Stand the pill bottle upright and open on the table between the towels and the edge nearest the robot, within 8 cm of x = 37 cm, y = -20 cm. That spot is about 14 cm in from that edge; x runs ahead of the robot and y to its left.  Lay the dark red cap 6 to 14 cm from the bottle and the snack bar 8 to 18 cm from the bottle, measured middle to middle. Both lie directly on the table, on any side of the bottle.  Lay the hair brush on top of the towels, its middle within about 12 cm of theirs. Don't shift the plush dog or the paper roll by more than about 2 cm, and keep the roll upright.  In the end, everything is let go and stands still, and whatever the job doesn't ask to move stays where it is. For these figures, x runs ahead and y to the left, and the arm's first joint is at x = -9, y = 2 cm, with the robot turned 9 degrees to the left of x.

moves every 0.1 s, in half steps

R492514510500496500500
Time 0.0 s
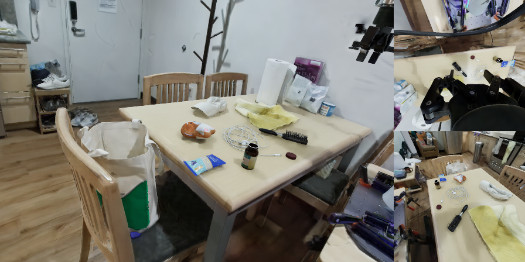C524 R645510455494600505415497447087e693441342

R484528522500492500500
R461564552500478498460
R439598583500466498460
R417628616497450494462
R401646640495438493471
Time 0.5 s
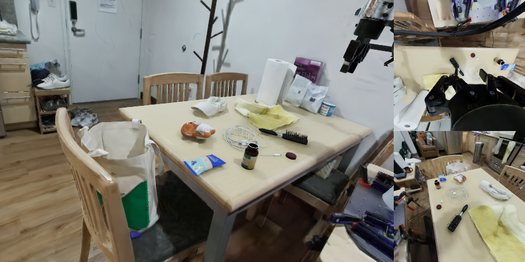C524 R636523465493600505426498433061e688436355

R394652657494430491481
R389648671496426489490
R395646671498432488500
R400644666498438488500
R423646637500452490500
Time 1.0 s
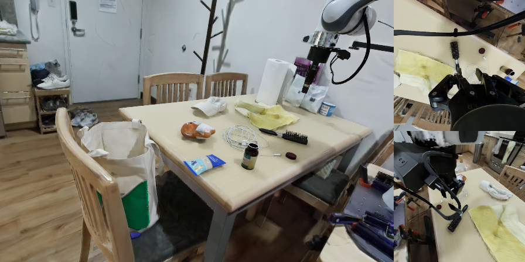C524 R617549489496600499459498409046e662430390

R441644614500464492500
R466642578503478493500
R479638551503486495500
R488624531504492499500
R490614522
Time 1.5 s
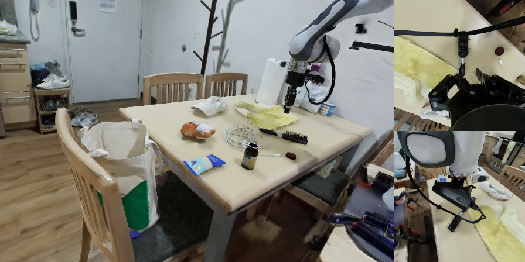C524 R612576498502600499471499404046e640439409

R494584520
R496558519
R496528519
R494508520
R493498518503498506500
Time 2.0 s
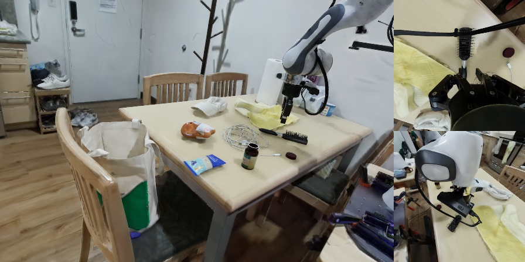C524 R612586499502600499471500404046e635444414

R493496516503498506500
R493496514
R494498511
R496498511
R497500507
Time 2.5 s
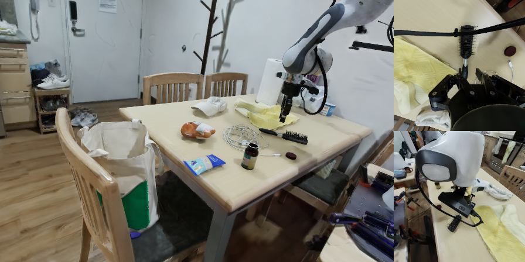C524 R611586501500600500472500404046e636444414

hold
hold
hold
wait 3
R501518506
R502536510500504500500
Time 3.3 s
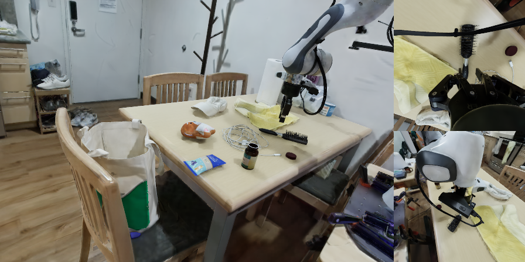C524 R611586501500600500472500404046e636444415

R502566510
R502592508
R501592506
R501582506
R500556508
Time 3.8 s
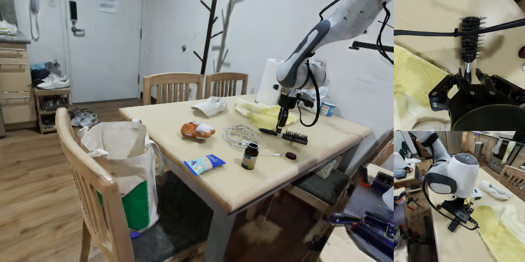C524 R611601501500600500470500405046e631452422

R498536509
R495518507
R495508505
R500502498
R502500491
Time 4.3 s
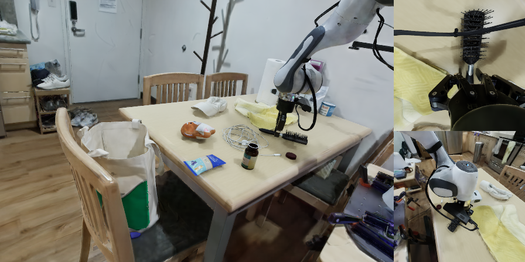C524 R611605502500600500470500405046e630455425

R504500491
R504498491
R504498491
R504498491
R504498491
R504498491
R504498491
R502496491
R501494494
R499492496
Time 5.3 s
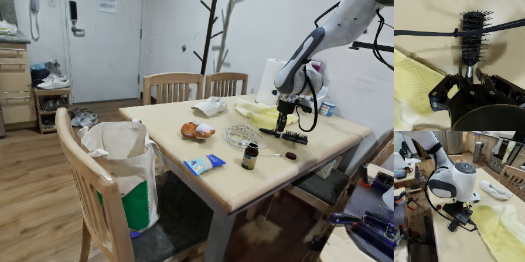C524 R612606501500600500470500405046e630455425

R500492498
R500492498
R500492498
R500494498
hold
hold
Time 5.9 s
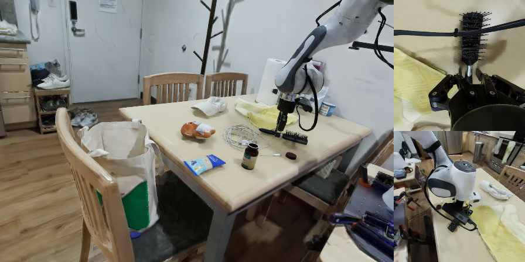C524 R612605501500600500470500405046e630454424

hold
hold
hold
R500502500498498500460
R500502500498498500460
R500502500500500500460
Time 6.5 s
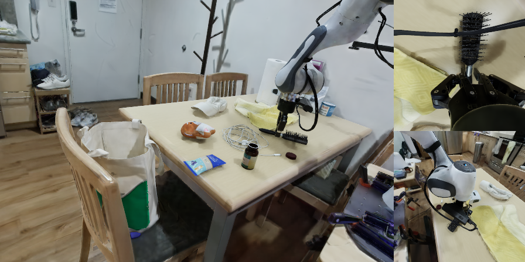C524 R612605501500600500471500404030e630454424

R500500500500500498465
R500482500500500498474
R500464500500500498476
R499418504500498498476
R502376508500494498476
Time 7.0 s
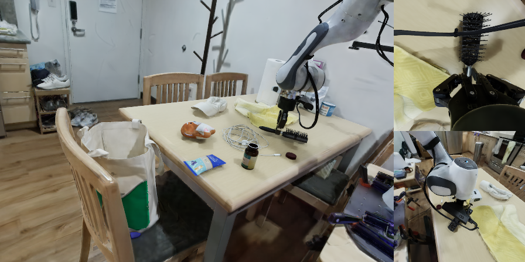C524 R611600501499600500472499404023e632452423

R505364538500474498490
R506368564502458498490
R510412614502430498490
R517454658501408496490
R519490690501394494490
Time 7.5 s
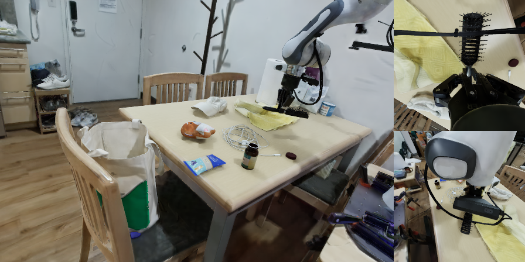C524 R612579516497600500509500400023e639447421

R517516709501388494490
R509538692501400494490
R501552669501410494490
R495578621501438494490
R490596584501460494490
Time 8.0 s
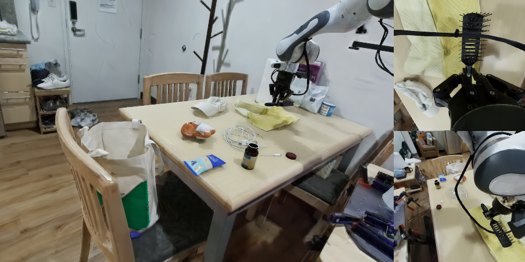C524 R615582543497600500560502420023e641462438

R490596551499478494490
R490588533501488494490
R491566526501492494490
R492548524503496495490
R494532524505496495490
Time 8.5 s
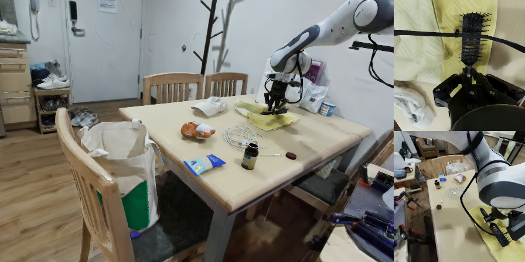C524 R614594545498600498565499424023e640472443

R496524523505498495490
R498520521505498495490
R498518519506498497490
R498518519504498497490
R497518517504498497490
R497518517503498495490
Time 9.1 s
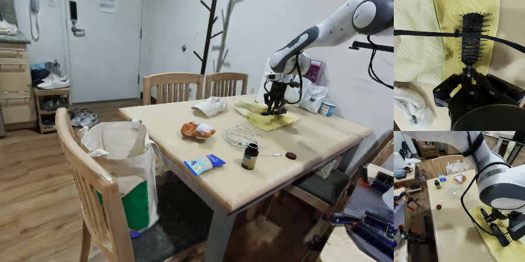C524 R614595546499600498566500425023e640473444

R497518515
R498514511504500497526
R498508509502500498526
R499502504502502500526
R500498500500502500519
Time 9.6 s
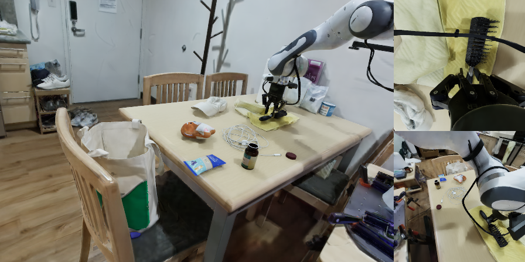C524 R614597548500600500567500426044e639476445

R499498496500502500510
R501498496
R501498494
R501498494
R501500494
R501498494
R501498496
R501498496
R501498496
R501498496
R501498496
R501480496
R501462496
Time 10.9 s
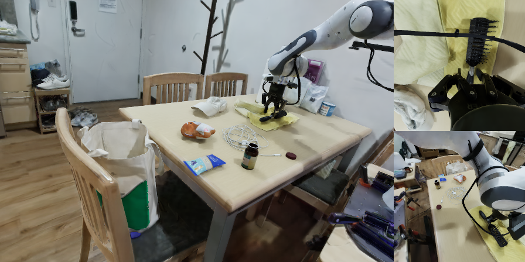C524 R614597549500600500566500425050e639475445

R497422482500502500500
R491386465498504500500
R474388421496510499500
R458404382496514499500
R442440338496520499526
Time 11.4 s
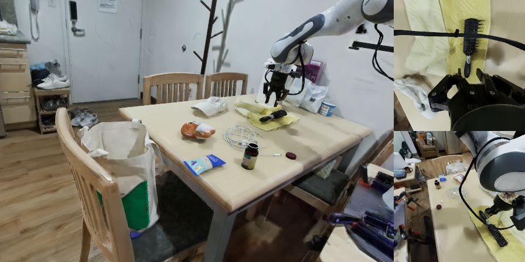C524 R609581542499600501562501422051e639463437

R434470309496524499526
R434488297500530498523
R437492296500536498514
R442490299502542498506
R445486305502546500500
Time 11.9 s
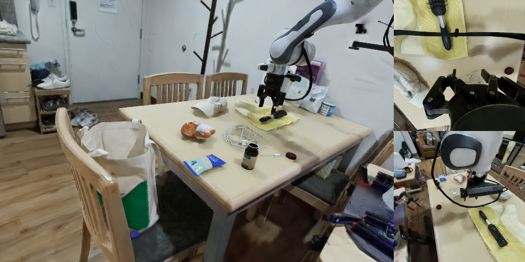C524 R594580510500600498547498412075e636449422

R446484311504548499500
R445482315504550501500
R444482319504550501500
R442482322504550501500
R439484324502548502500
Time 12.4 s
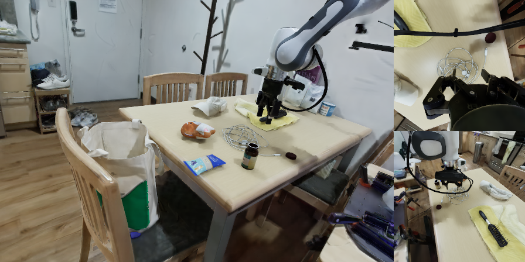C524 R579580470501600499516498401075e637439403

R435484327502546502500
R434484332502542502500
R433486334505538503500
R436486350505532503500
R440488363503526504500
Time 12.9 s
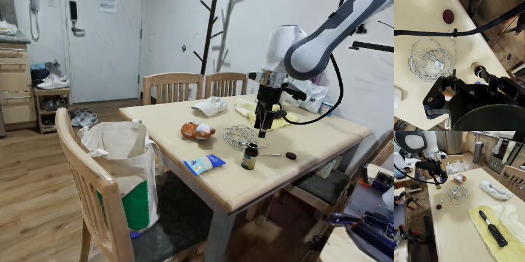C524 R565580436501600499493499400075e638435392

R454488403502520502500
R468488439502516502500
R481490477502512502500
R490490500500508502500
R494492509
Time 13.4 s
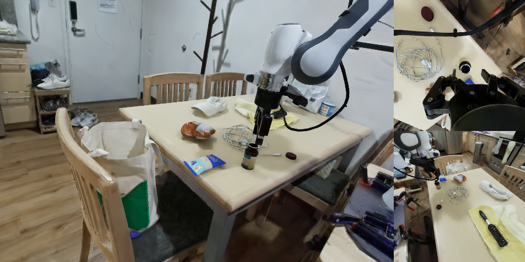C524 R561579424501600499486500401075e638434388

R494492511
R494492511
R494492511
R494492511
R496494509
R495496505
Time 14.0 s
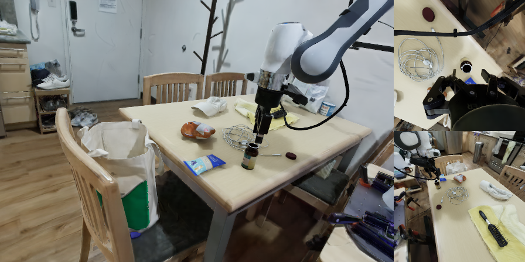C524 R561578425500600500485500401075e638434388

R494498501
R494500499
R496500499
R495502497
R497502496
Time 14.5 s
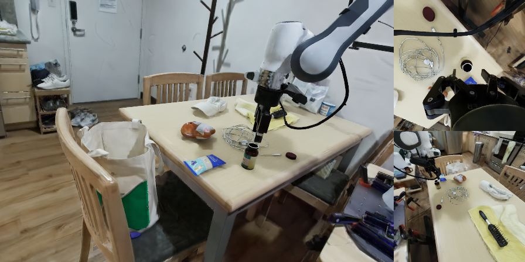C524 R560578425500600500484500401075e639434388

R497502496
R500502498
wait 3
R500520500
R500538500
R498568500
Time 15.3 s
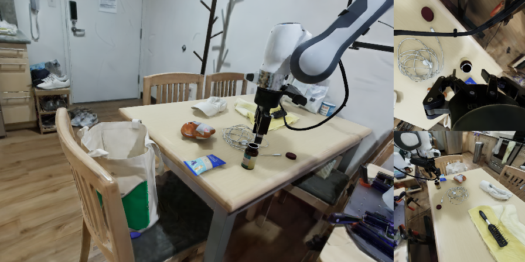C524 R561580425500600499484499401075e637434389

R496594501
R494594503
R494586503
R493564504
R491544504
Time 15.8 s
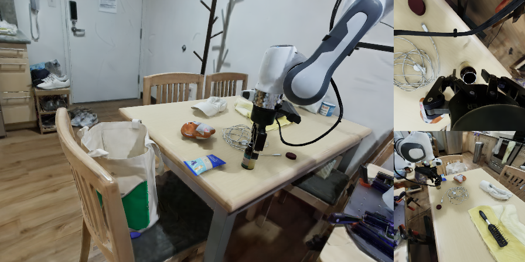C524 R561594424501600499484499401075e628440393

R491526504
R491518504
R493510504
R493508504
R494506503
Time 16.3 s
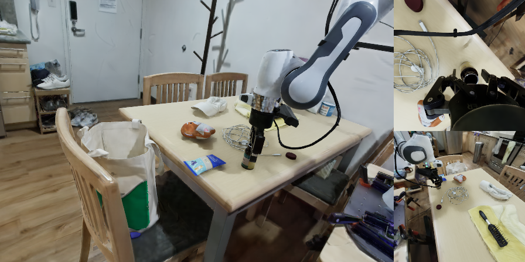C524 R561596425501600499484499401075e625441394

R494506503
R494506503
R494506503
R496506501
R498504500
hold
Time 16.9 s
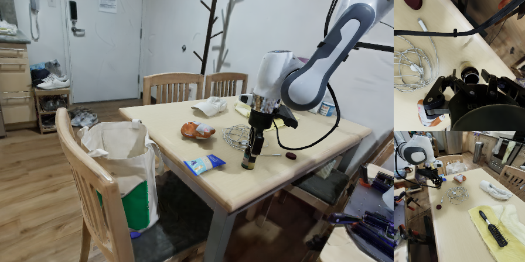C524 R560597425500600500484500401075e625442394

hold
hold
hold
R500498500500498500460
R500498500500498500460
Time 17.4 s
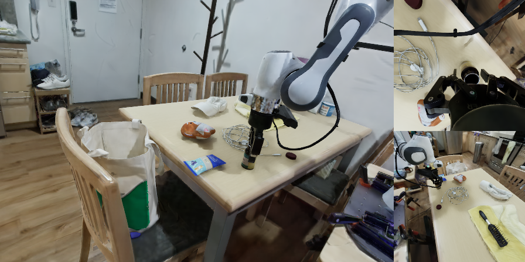C524 R560597425500600500485500401068e624442394

R500498500500500500460
R500498500500500500460
R500482500500500500460
R502466500500500500460
R512434508500500500460
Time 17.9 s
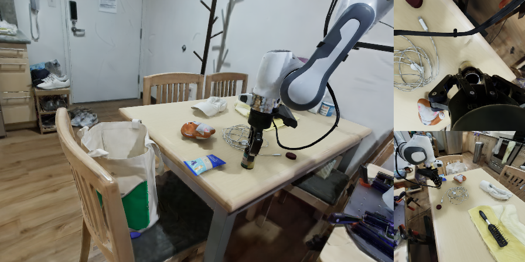C524 R560596425500600500485500401048e626441394

R523406516500500500460
R556410544
R587426569
R624454594
R645474606
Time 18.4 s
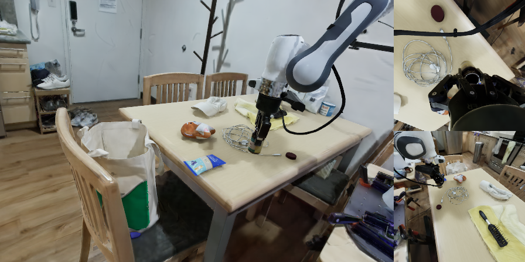C524 R568586437499600501485500401048e635436394

R654484608
R650486607
R643484606
R637484606
R635484606
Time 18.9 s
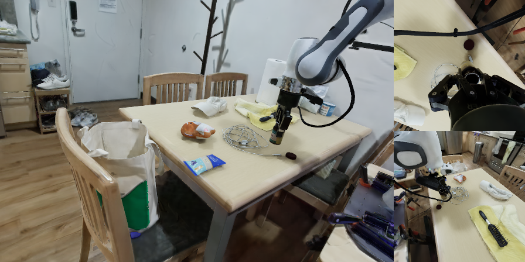C524 R595586461501600500485500401048e643435399

R633486606
R631486609
R628488613
R625490618
R626496620
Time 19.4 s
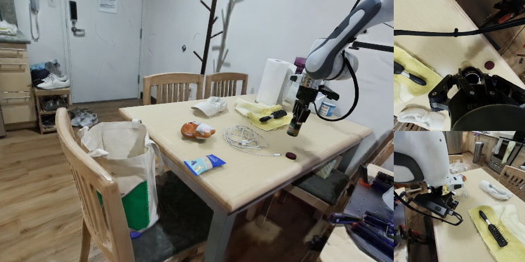C524 R621583482499600501485501401048e648435405

R614500612
R602504602
R572510576
R545514552
R520536529
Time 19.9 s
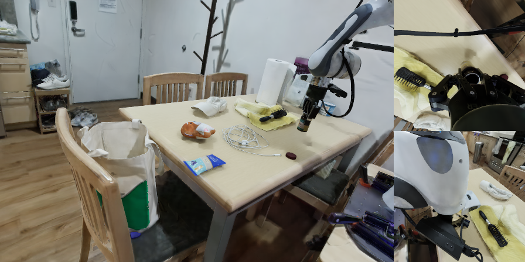C524 R637584498500600501485501401048e650439413

R505554513
R499560506
R499560506
R500546508
R500534510
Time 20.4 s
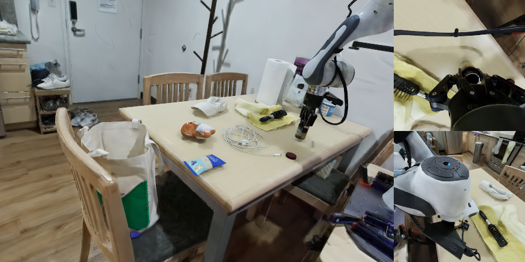C524 R638594498501600499485499401048e646444420

R500518510
R498508511
R498502509
R498500509
R499500506
R499500506
R499500506
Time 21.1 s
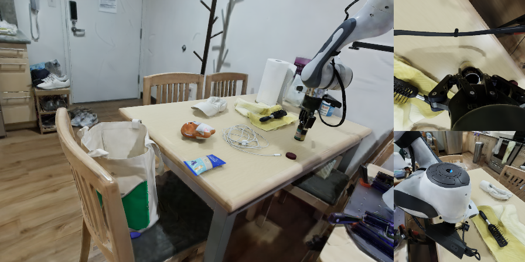C524 R638596499501600499485499401048e646445422

R499500506
R499500506502500502524
R501502504500500500524
R500502502500500500524
R500502500500500500518
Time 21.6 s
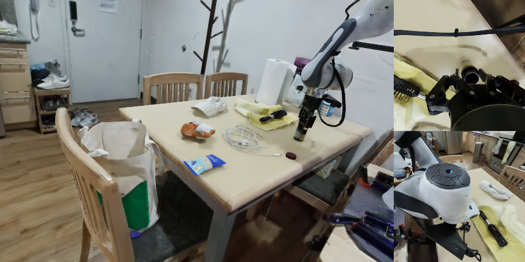C524 R638596500500600500485500401066e646445422

R500502498500500500509
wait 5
R500484498
R500468498
R500430498
R501392496
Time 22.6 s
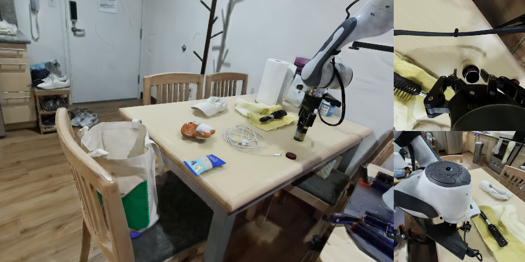C524 R637594501499600501485501401071e647444421

R498388482
R494396469
R476430431
R461460398495504495500
R441480357495504495500
